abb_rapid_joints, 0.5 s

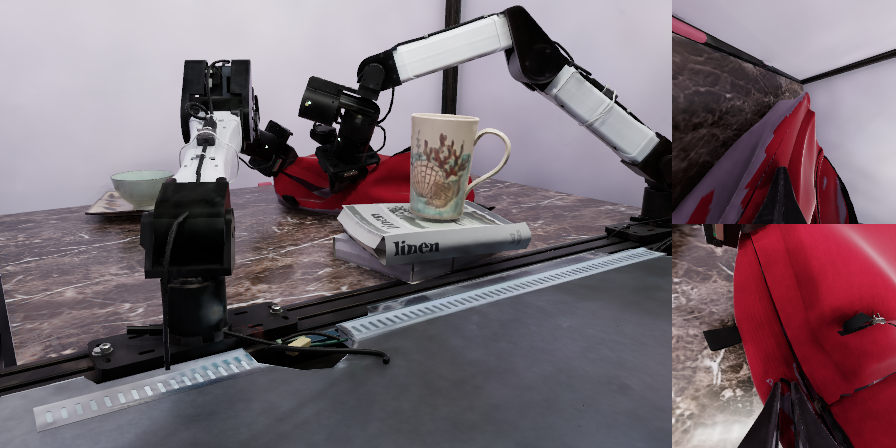R joints 59 143 126 -55 34 47, 388 1 55, 59 -10 -80, 0 -99 13, 13. L joints -27 161 142 -8 39 -51, 581 -12 86, 33 -87 -35, -21 -43 88, 0. Camera -552 563 269, 83 -49 -25, -51 -86 -1
T_ROB_R: MoveAbsJ [58.6,143.1,125.7,-54.5,33.8,47.2], vmax, fine, tool0;
T_ROB_R: g_MoveTo 13.1;
T_ROB_L: MoveAbsJ [-27.3,161.0,142.1,-7.8,39.0,-51.5], vmax, fine, tool0;
T_ROB_L: g_MoveTo 0.0;

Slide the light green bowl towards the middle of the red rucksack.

T_ROB_R: MoveAbsJ [58.6,142.4,126.0,-55.1,33.9,47.6], vmax, fine, tool0;
T_ROB_R: g_MoveTo 0.0;
T_ROB_L: MoveAbsJ [-27.4,161.3,141.9,-7.9,38.4,-51.3], vmax, fine, tool0;
